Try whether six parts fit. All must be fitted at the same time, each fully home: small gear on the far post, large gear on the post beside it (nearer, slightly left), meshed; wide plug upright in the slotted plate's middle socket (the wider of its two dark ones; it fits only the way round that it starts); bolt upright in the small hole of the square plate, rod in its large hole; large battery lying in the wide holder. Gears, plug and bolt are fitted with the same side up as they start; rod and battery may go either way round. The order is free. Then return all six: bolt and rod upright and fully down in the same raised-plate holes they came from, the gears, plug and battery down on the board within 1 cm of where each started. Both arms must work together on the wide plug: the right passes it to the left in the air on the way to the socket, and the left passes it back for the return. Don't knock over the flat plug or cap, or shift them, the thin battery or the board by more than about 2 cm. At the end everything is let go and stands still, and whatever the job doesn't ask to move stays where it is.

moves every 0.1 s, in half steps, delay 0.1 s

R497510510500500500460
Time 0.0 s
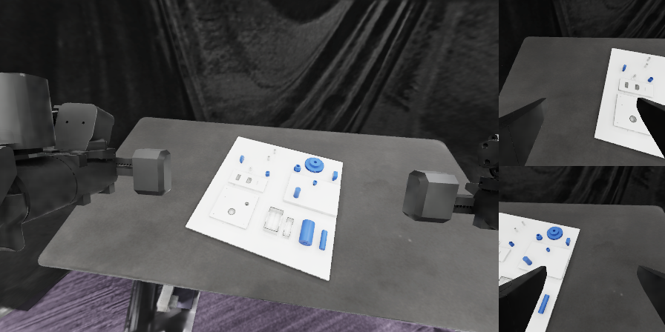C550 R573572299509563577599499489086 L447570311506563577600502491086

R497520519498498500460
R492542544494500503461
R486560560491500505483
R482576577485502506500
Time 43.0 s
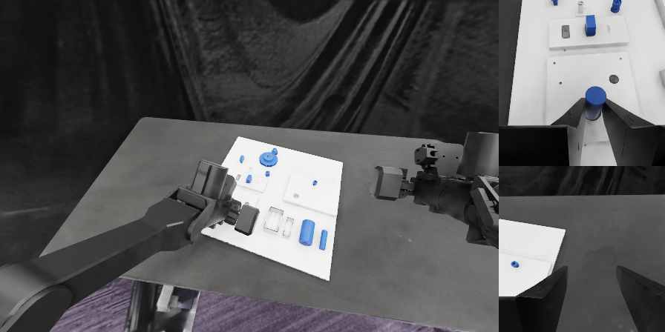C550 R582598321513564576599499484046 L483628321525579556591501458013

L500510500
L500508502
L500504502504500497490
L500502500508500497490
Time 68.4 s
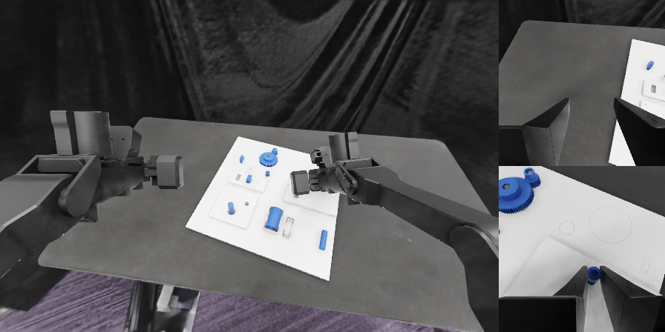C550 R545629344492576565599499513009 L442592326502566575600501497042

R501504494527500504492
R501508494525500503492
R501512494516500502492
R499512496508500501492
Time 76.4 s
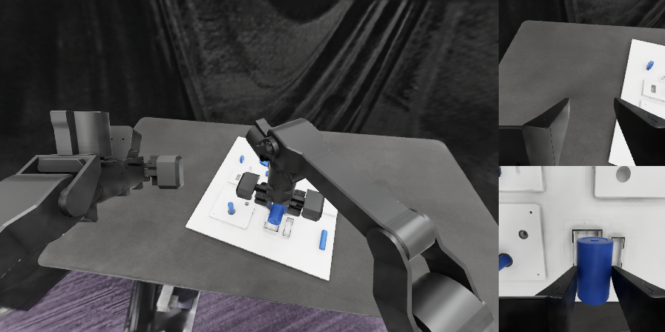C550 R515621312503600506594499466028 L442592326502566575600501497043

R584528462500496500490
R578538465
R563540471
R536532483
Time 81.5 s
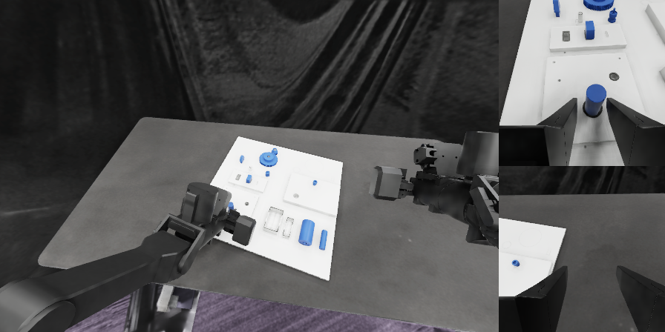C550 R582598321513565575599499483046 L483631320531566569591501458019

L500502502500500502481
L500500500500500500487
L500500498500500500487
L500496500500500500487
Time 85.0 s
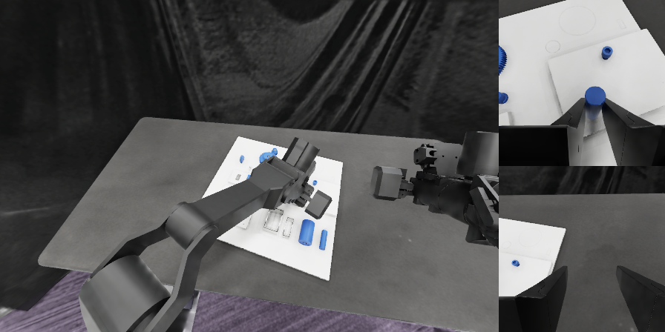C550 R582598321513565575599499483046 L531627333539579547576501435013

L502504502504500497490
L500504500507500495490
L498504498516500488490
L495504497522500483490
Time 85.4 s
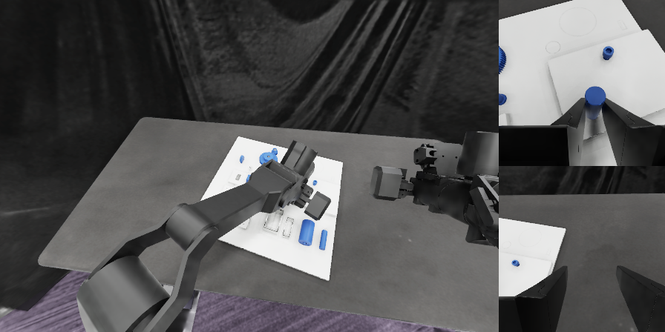C550 R582598321513565575599499483046 L531628334541576550576502435013

L495508495518500485490
L495510497513500488490
L498512498507500495490
L500514498
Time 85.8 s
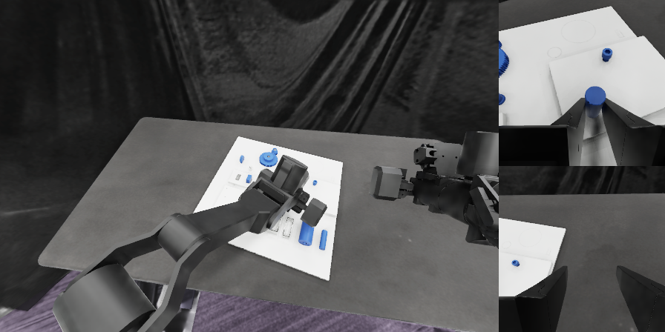C550 R582598321513565575599499483046 L530630333548565559576502436013

L500510498
L500506500
hold
hold
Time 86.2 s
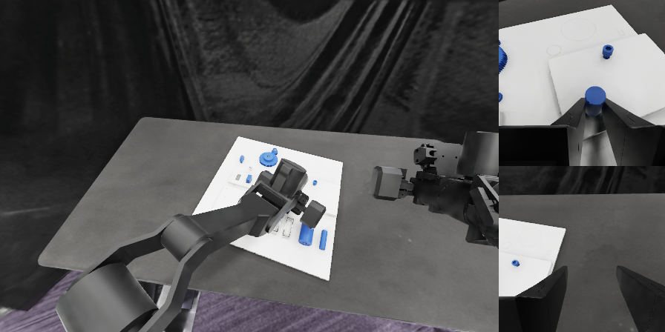C550 R582598321513565575599499483046 L530631333548565559576502436013

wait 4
L500500498500500500517
L502498498500500500517
L500500498498500500516
L502494498
L497480494
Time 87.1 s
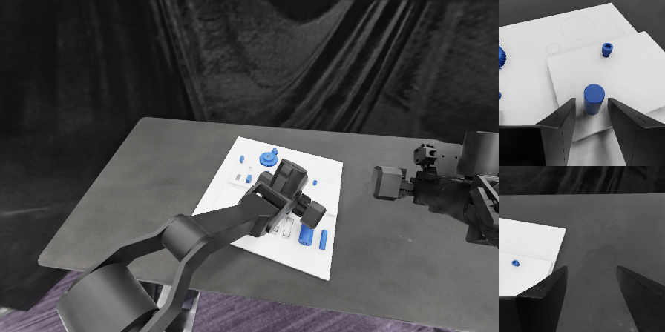C550 R582598321513565575599499483046 L530632333547566558576502436030

L493466493
L488448486
L485438480
L482448502502500498506
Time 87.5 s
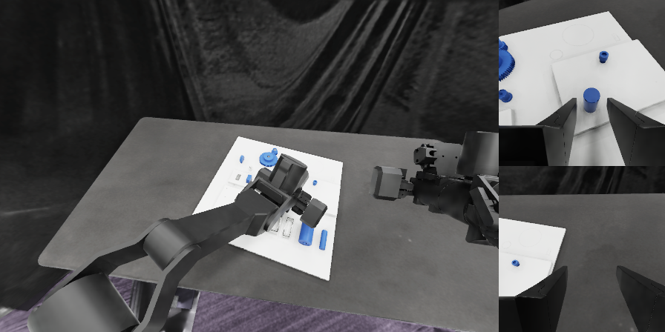C550 R582598321513565575599499483046 L529624331547566558576502435029

L482464529502498498506
L472480564503494495500
L464486590505492495500
L462496606505494495500
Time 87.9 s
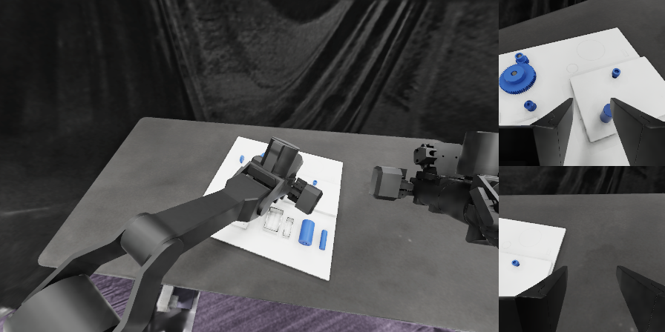C550 R582598321513565575599499483046 L524618338547564561578501438035

L463502612505494495500
L465508610507496495500
L466514606508496497500
L476516588506498497500
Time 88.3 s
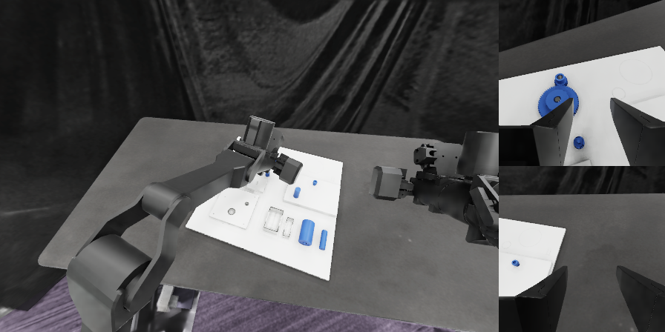C550 R582598321513565575599499483046 L516621363547560565581501441035

L485518571
L496518541
L501514522502500500500
L503506510
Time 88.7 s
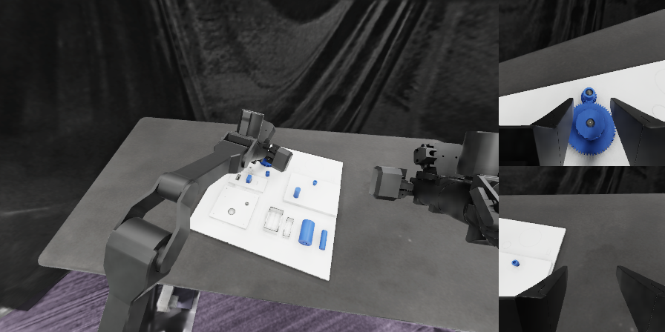C550 R582598321513565575599499483046 L514625373547559566581501441035

L501500504
L500496502
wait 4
L501502504
L505506507
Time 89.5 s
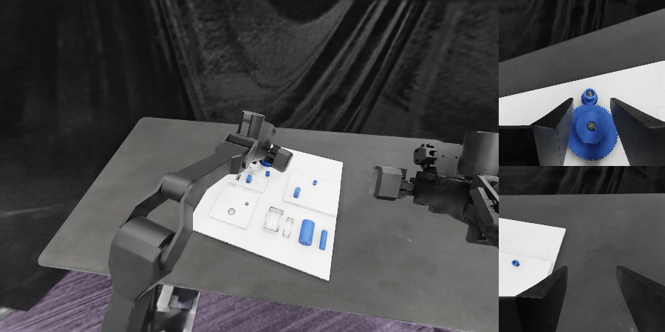C550 R582598321513565575599499483046 L514625373547559566581502441035

L510514517
L513522524
L515524524500500498494
L515522522502500498494
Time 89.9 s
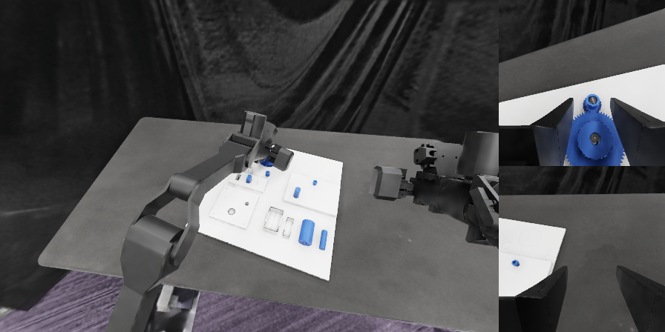C550 R582598321513565575599499483046 L516629377547558566581502441031

L512516514500500500492
L507510509
L505504505500500500473
L503502504502500500481
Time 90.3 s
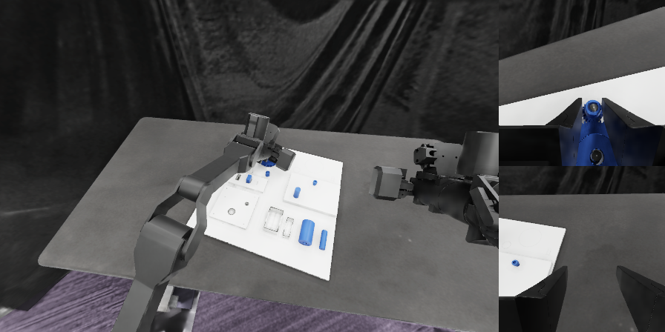C550 R582598321513565575599499483046 L518632379547558566581502441016

L500500500500500500488
L498500500500500500488
L498498500500500500488
L500490500
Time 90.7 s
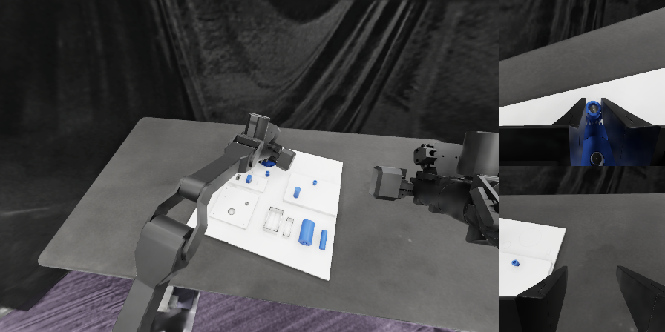C550 R582598321513565575599499483046 L518632380547558566581502441012

L500484500
L502476500
L502468500
L500466498
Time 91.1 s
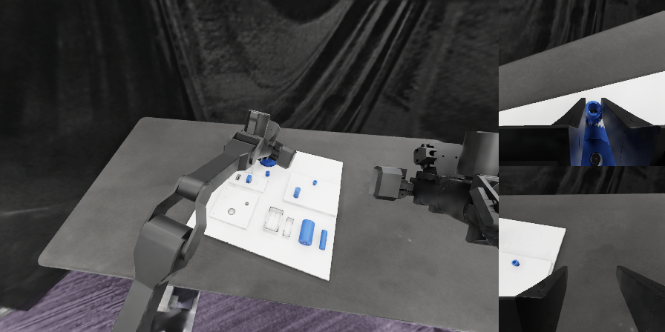C550 R582598321513565575599499483046 L518629379547558566581502441012

L500462500
L502460500
L516476482
L530490466500498500490
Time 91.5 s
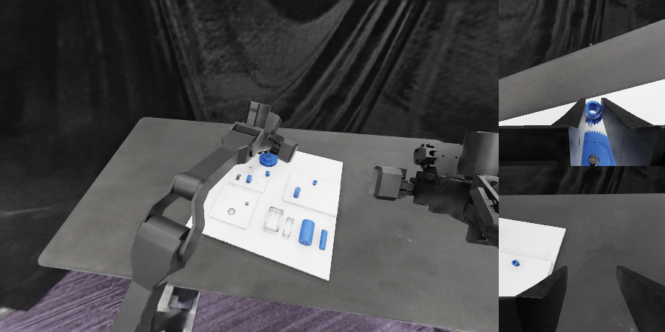C550 R582598321513565575599499483046 L518622379547558566581502441012

L555516442
L571530426
L565536430498500498490
L555538442
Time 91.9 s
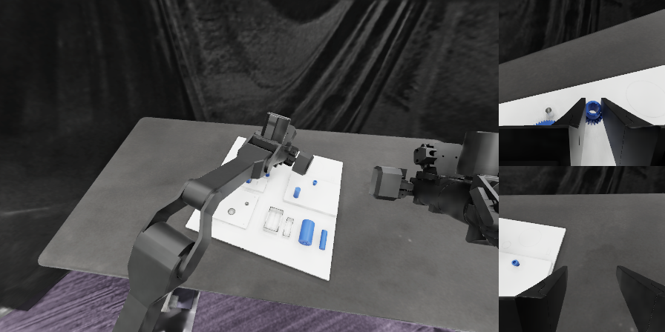C550 R582598321513565575599499483046 L530625367547558567581502441012

L532530465
L516524482
L505516493
L500512500
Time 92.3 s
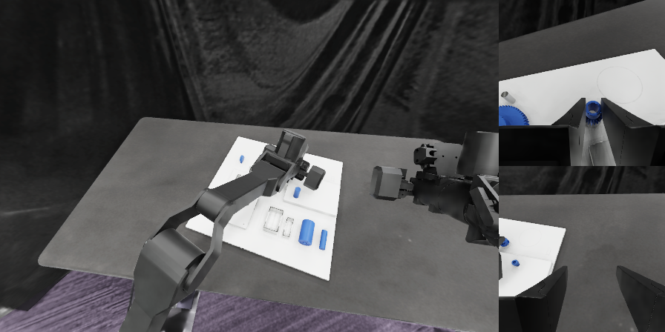C550 R582598321513565575599499483046 L535630361547558566581502441012

L500510500
L500508500
L502508498
hold
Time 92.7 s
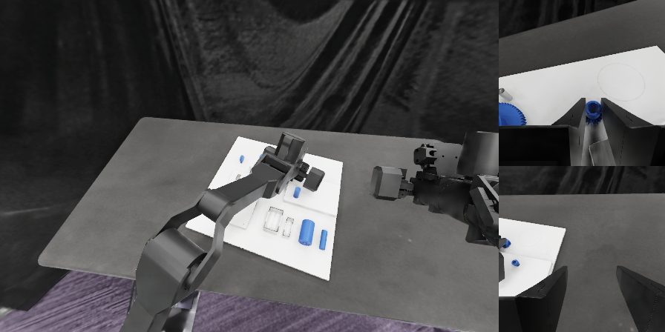C550 R582598321513565575599499483046 L535632361547558567581502441012

hold
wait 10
L500500500500500500518
L500498500500500500518
L502498500500500500516
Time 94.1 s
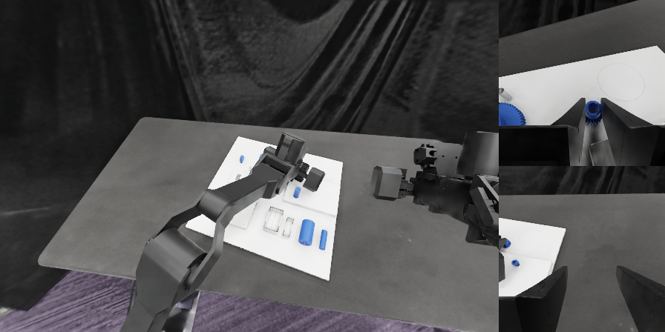C550 R582598321513565575599499483046 L536632361547558566581502442022

L500494500
L495474493
L492456485
R489504508500498500507 L471456482500498500515
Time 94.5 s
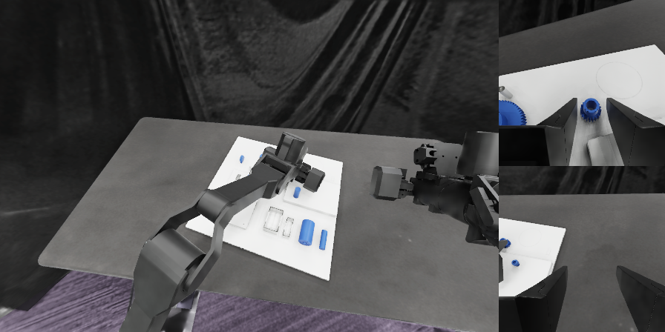C550 R582598321513565575599499483046 L535630360547559566581502441028

R478508515500494500507 L455466482500494500515
R450518533500486500500 L424472472498490500507
R430524546500482500500 L403464467498488502500
R409532559498478500500 L390458463498486502500
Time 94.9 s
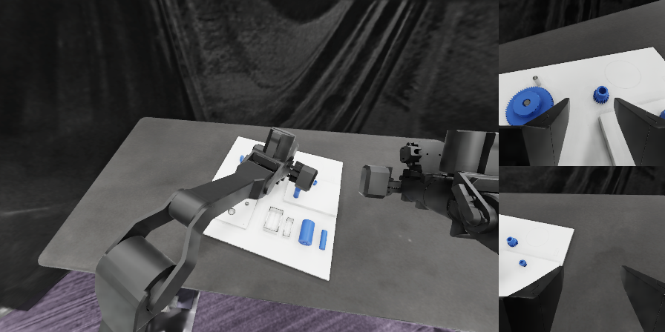C550 R575600325509565576599499489053 L524622355543559568584501445042

R402534564498476500500 L388458463496486501500
R398534564498476500500 L388460461496484501500
R398534564500478500500 L386458463498482500500
R400534564500480500500 L388460461498482502500
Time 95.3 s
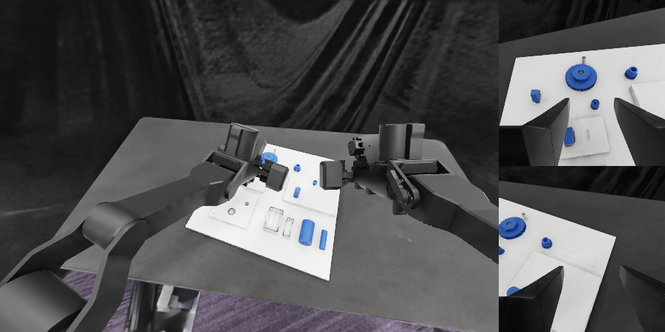C550 R553608339495566575600499508053 L499613346535561571590501456042

R400534564498480500500 L386460461496480503500
R400532564498482500500 L386460461496480501500
R400534566498482500500 L386458463496478501500
R404534564498484500500 L388458463496476501500
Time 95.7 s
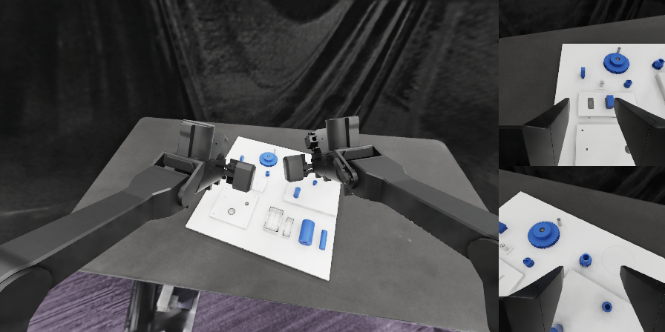C550 R535615350486567573598499519053 L479605339525563574595501467042

R408536563498486500500 L388460461496476501500
R423530555498490500500 L388460461498474500500
R440528545498492500500 L390462463498474500500
R464520529 L409468468498478500500
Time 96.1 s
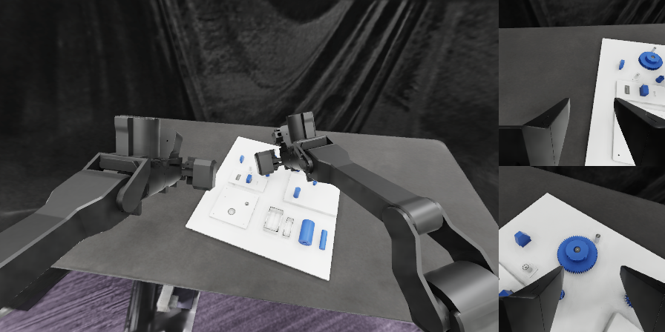C550 R518622361480568570596499529053 L456597332512565575599501484042

R479514521 L426472474498480500500
R491508509 L451482482498486500500
R497502505 L466486488500492500500
L487492496
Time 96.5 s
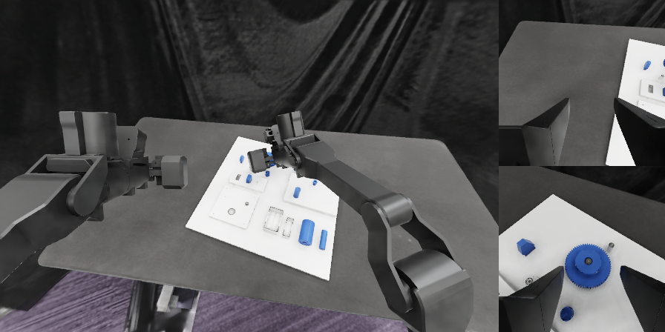C550 R514625364479568570595499530053 L442592327502566575600501497042

L496496499
hold
hold
hold
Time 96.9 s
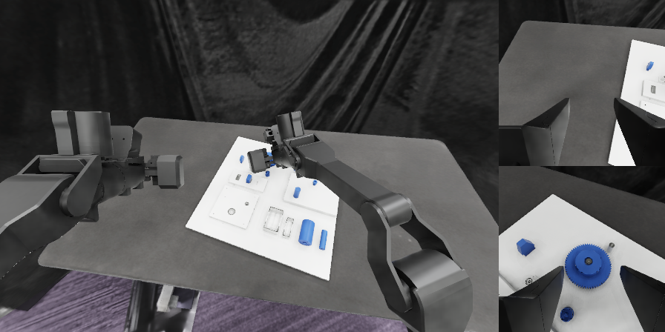C550 R514625365479568570595499530053 L442592327502566575600501497042

hold
R500506502
R497510505
R494520515500498500500
R489528522
R489530524500498500493
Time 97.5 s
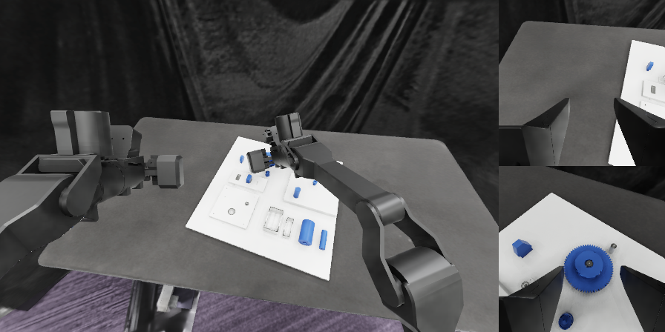C550 R513628367479568570595499530053 L442592327502566575600501497042

R491526521500500500493
R496518515500500500495
R497514510
R499504506502500500460
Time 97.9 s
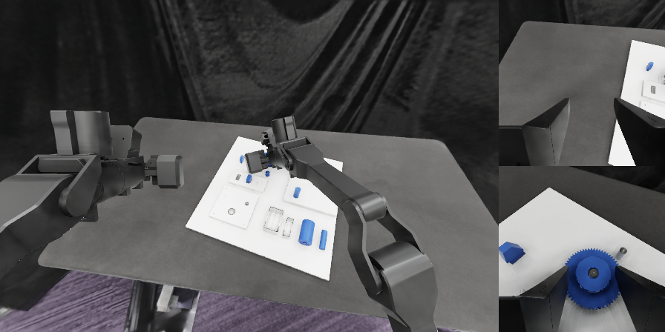C550 R512633370478568570595500530038 L442592327502566575600501497042

R500502502500500500462
R500500500500500500471
R500500500500500500472
R500496500500500500472
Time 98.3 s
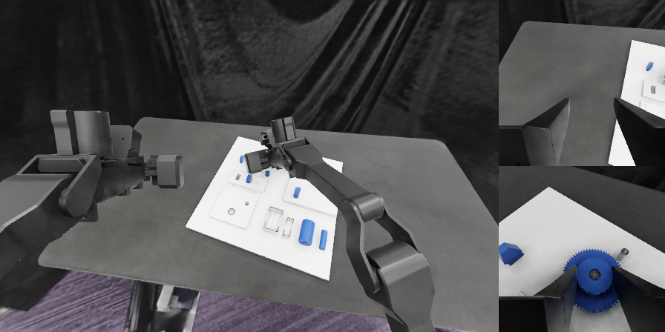C550 R512633370478568570595499530029 L442592327502566575600501497042

R500490500500500500472
R500482500
R500476500
R500470500
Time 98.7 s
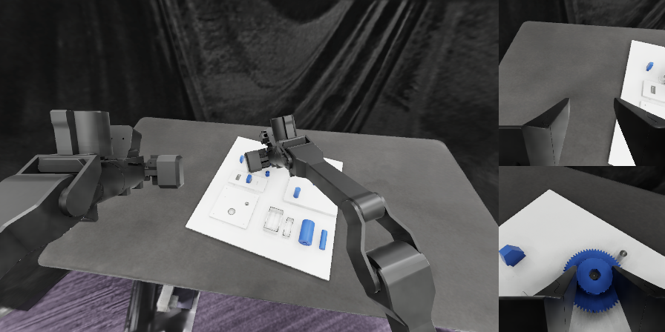C550 R512630370478569570595499530029 L442592327502566575600501497042

R502466500
R500460500
R500458500
R514456498
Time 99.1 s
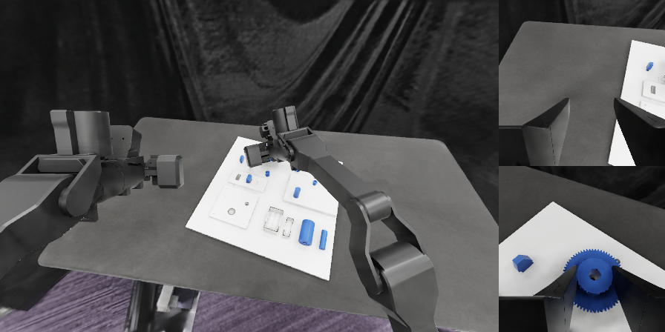C550 R512625370478568570595499530029 L442592327502566575600501497042

R525454494500504500490
R563466489500510500490
R593478483500514500490
R612502481500518500490
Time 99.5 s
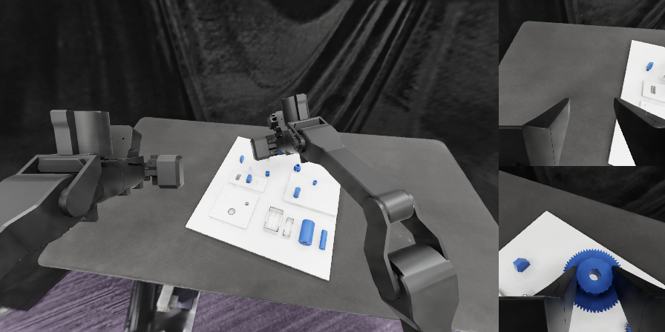C550 R520617369481569570596499526029 L442592327502566575600501497042

R615514482500520500490
R605536484500518500490
R597548485500516500490
R567554489500512500490
